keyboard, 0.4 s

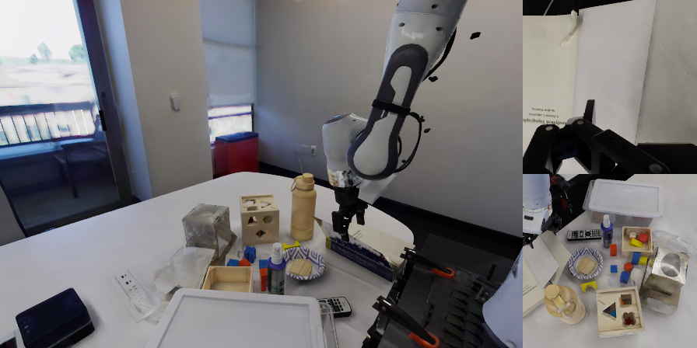R 267 429 631, 24 97 -2, -71 17 -68, 87. Camera 590, 0 36 93, 100 1 0

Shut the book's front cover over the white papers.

> d42 r16 w43 k9 e3 j8
